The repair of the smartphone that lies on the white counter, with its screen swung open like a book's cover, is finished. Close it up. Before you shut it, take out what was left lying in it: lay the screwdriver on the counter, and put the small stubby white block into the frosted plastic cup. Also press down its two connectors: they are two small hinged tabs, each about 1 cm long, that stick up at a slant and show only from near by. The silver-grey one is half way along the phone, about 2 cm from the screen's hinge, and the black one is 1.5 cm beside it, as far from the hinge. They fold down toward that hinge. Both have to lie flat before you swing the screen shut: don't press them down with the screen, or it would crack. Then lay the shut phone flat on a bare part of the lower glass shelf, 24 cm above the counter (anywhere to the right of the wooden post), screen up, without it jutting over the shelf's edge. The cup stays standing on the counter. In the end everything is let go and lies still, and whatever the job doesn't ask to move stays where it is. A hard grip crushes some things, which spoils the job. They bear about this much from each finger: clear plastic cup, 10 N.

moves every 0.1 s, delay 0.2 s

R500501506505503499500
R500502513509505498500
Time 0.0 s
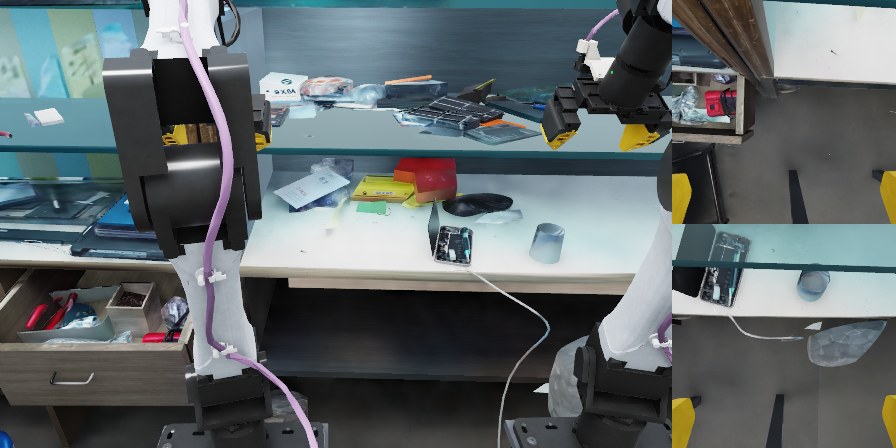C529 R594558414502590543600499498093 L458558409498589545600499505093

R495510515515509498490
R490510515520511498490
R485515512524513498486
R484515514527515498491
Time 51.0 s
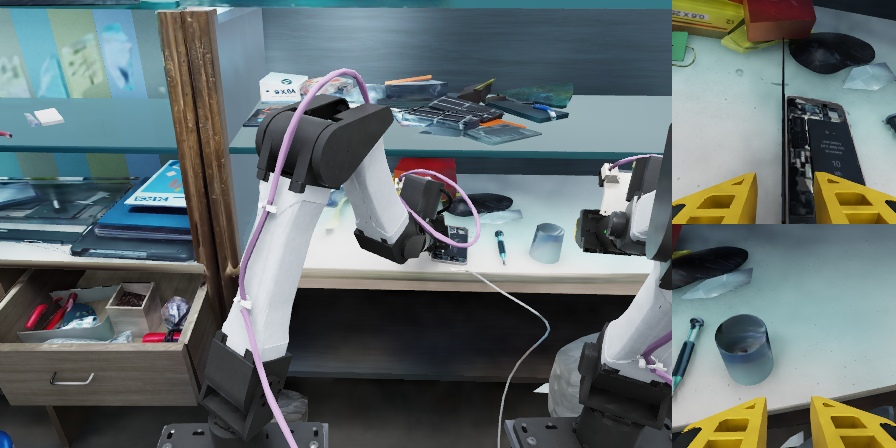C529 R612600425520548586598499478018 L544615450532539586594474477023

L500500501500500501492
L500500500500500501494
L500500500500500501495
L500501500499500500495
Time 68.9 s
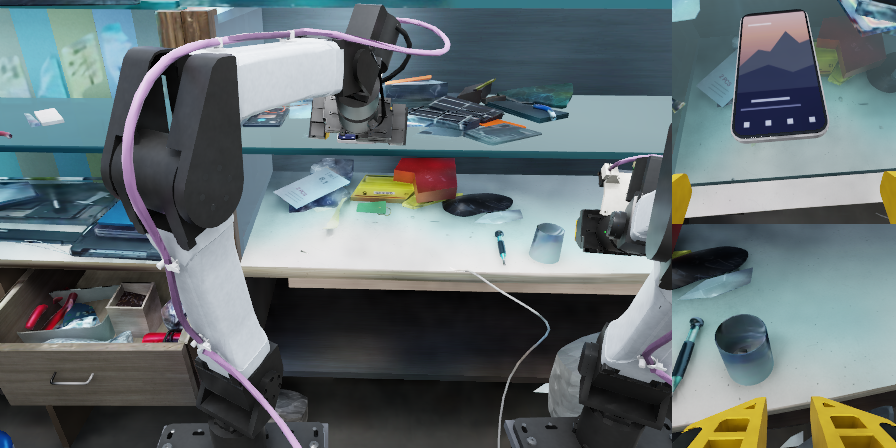C529 R612600425520548586598498478018 L508562437504557582600503492093

L498479502508497496500
L500484503506498497500
L502490503504499498500
L503494503
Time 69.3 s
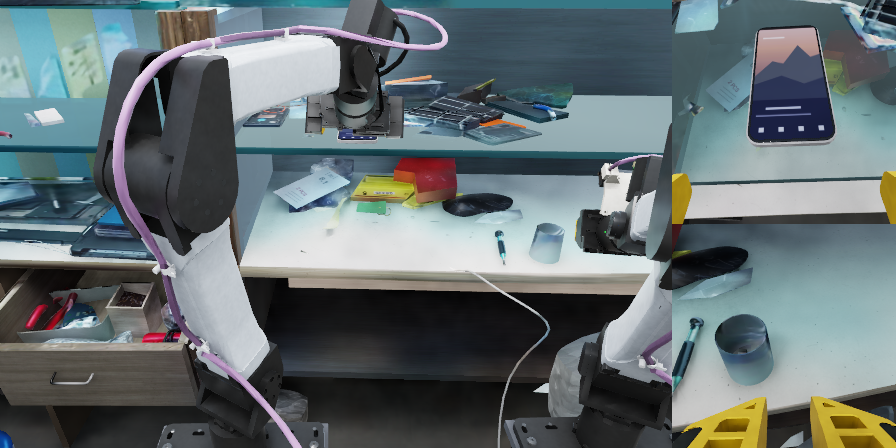C529 R612600425520548586598498478018 L507559436502553585600501496093

L502495502
L502497501
L501497501
L501498501
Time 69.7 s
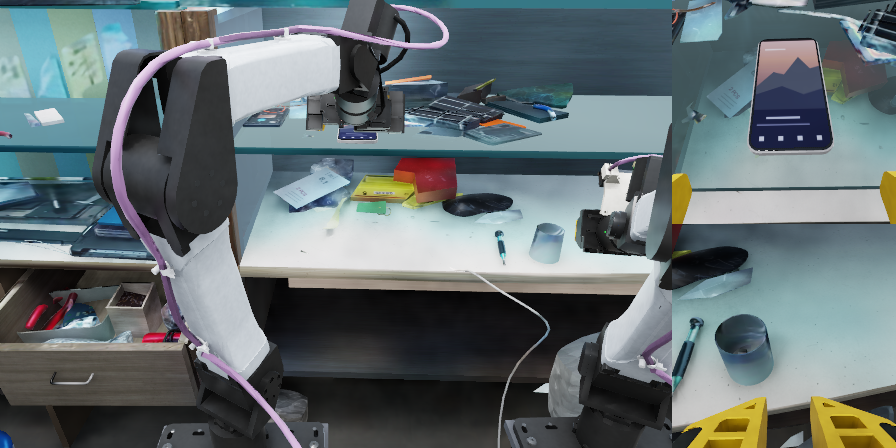C529 R612600425520548586598498478018 L507557437502551586600500497093

L501498501
L501498501
hold
hold
L501503500
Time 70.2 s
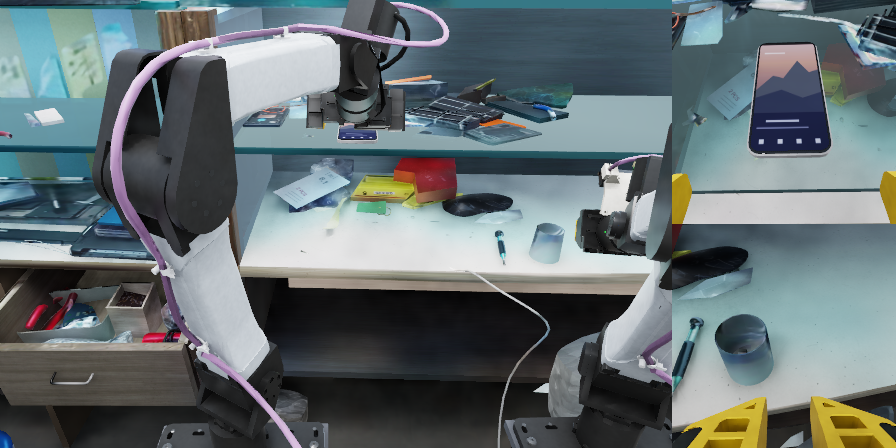C529 R612600425520548586598498478018 L507556437503550586600500497093

L501503500
L501503500
L501503500
L501503500
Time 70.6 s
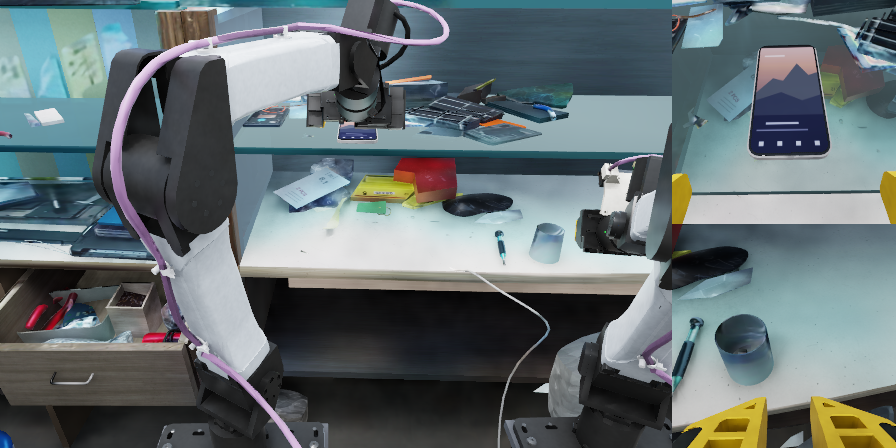C529 R612600425520548586598498478018 L507556437503550586600500497093

L500503500
L500503500
L500503500
L500503500
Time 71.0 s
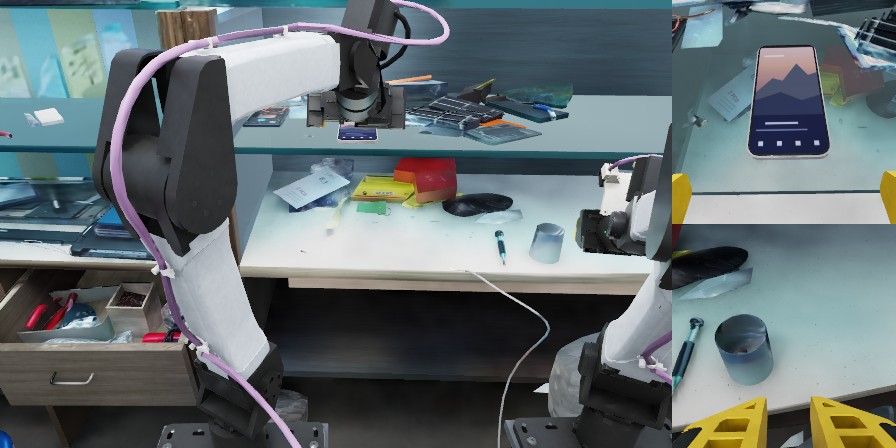C529 R612600425520548586598498478018 L507556437503550586600500497093

L500503500
L500503500
L500503500
L500503500
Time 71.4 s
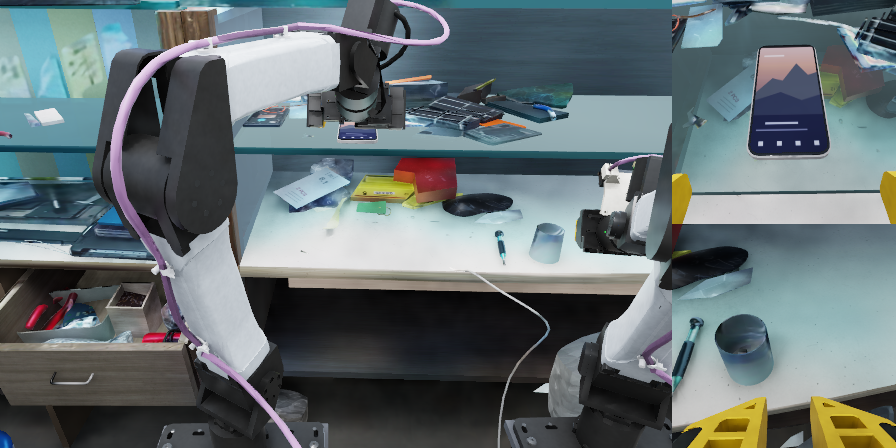C529 R612600425520548586598498478018 L507556437503550586600500497093

done
